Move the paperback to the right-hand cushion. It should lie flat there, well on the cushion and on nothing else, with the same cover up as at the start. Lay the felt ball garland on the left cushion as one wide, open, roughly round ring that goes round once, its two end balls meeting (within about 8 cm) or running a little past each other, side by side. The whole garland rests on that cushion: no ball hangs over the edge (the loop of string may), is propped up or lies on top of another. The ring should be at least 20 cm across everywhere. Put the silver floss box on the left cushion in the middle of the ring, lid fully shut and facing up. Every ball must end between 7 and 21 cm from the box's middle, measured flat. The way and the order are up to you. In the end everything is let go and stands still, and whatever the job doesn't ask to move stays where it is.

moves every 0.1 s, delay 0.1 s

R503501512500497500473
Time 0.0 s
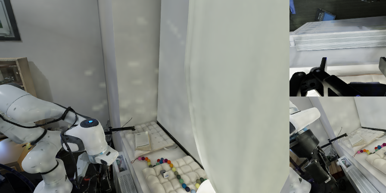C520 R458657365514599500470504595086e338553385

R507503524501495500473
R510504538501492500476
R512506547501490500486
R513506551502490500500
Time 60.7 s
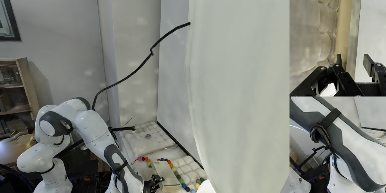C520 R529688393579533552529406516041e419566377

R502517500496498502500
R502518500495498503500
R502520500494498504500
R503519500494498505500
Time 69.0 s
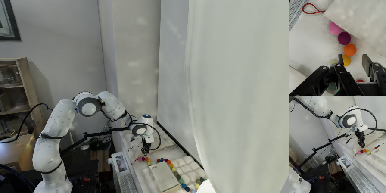C520 R506706466500600499549501587036e420572423

R498497500
R497498499
R497498499
R497498499
R497498499
R497498499
R497498499
R498498499
R498498500
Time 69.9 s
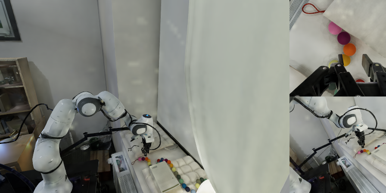C520 R506705466500600499549501587036e420572423

R498499500
hold
hold
hold
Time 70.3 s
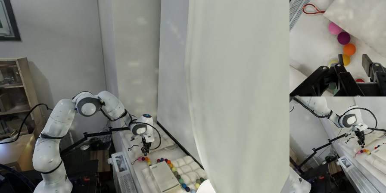C520 R506705467500600499549501587036e420571423

hold
R499510500
R499518501
R501526502
R503530503
R506528504
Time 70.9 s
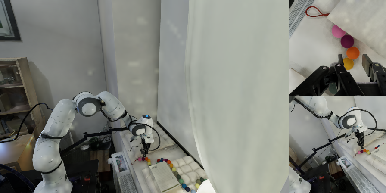C520 R504708466498600498549502587036e420572424

R508526505502500497500
R510522505502500497500
R510519505502501497500
R509516505
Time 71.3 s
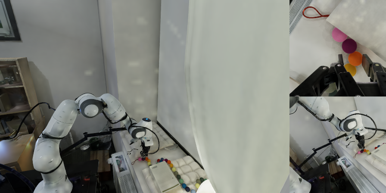C520 R504713466498600499549502587036e422575425

R509515505
R510516505
R510517505
R510517505
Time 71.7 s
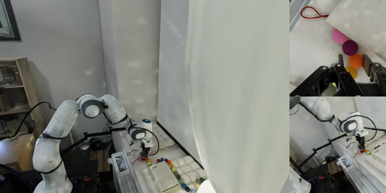C520 R503716466498600499549502587036e423576426

R510515505
R510513505
R510510505
R511509506
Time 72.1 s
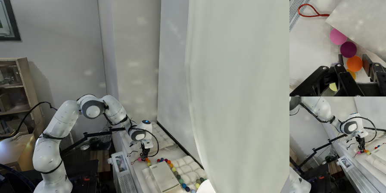C520 R503718465498600499549502587036e424577426

R509507505501500498484
R507506504500500499484
R505503502500500499487
R502501501
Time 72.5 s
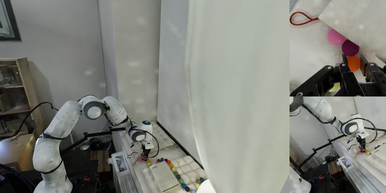C520 R505719467500600500549500587022e425579427

hold
hold
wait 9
R499500498500496501500
R498500496500492501500
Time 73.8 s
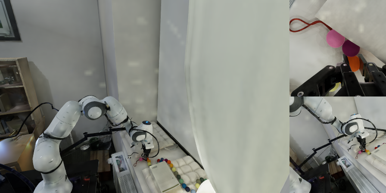C520 R506720467500600500549500587020e425579427

R498500493500485501500
R498500491500480500500
R498499488500476500500
R498499487500474500500
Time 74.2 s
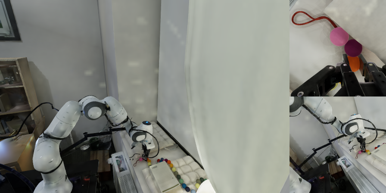C520 R506720466500600500537500593021e425579427

R497498486500473501500
R496497485500472500500
R496496484499471500500
R495496483499471500500
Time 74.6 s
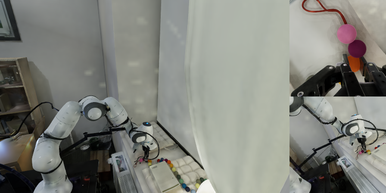C520 R506721464500600501513499599021e426579425

R494496484499471500500
R494496484499471500500
R494496484499471500500e503492477
R494496484499472500500e503492476
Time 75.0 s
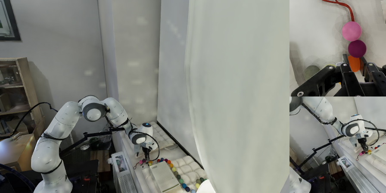C520 R506721461500600500485500599021e427578422

R495496486500479501500
R495496486500480501500
R495496486499479500500
R495496488499480500500
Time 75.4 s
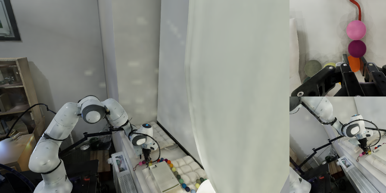C520 R506721458500600501465499594021e428577418

R495495489499483500500
R496495491499489500500
R496495492499493500500
R497495493499495500517
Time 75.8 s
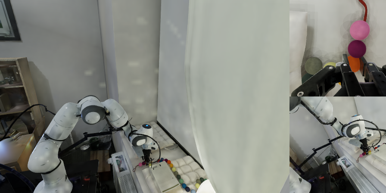C520 R506721457499600501452499588021e429577416

R497495493499496499517
R497495493499497499515
R499493495500498499505
R500493498
